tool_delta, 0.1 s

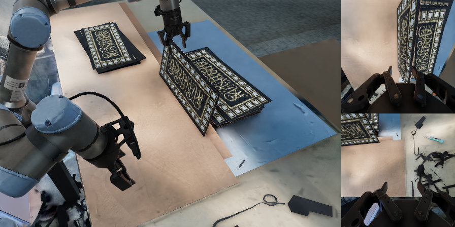R -120 622 375, 30 93 18, 39 6 -92, 87. L 29 608 964, 17 98 -11, 90 -11 42, 61. Camera 942, 0 73 69, 100 0 0

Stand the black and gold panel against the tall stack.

done
